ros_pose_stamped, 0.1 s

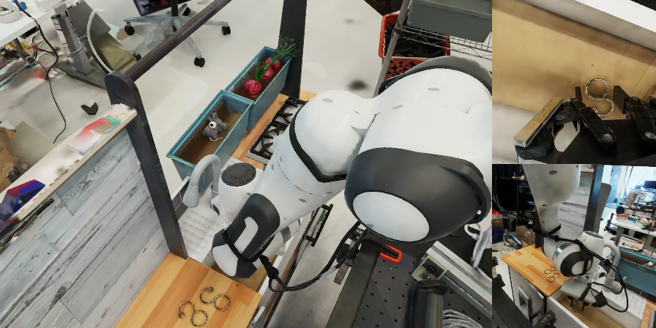R 577 -57 -70, -5 -1 -100, -39 92 1, 49. Camera 342 324 834, 34 -55 -76, -85 -53 0
pose: {position: {x: 0.5774, y: -0.0565, z: -0.0699}, orientation: {x: 0.201, y: -0.979, z: -0.002, w: 0.024}}
gripper: {position: 0.0487}

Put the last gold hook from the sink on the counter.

pose: {position: {x: 0.5774, y: -0.0540, z: -0.0699}, orientation: {x: 0.204, y: -0.979, z: -0.006, w: 0.025}}
gripper: {position: 0.0482}
